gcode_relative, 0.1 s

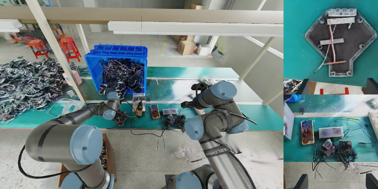R 371 -359 407, 45 0 -89, 2 -100 1, 88. L 476 155 78, 1 -1 -100, 14 -99 1, 88. Camera -78 -48 967, 70 0 -71, 1 -100 1

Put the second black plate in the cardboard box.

T2 G91 G1 X0.0 Y0.0 Z0.0 A0.2 B0.2 C-0.1 S87.6
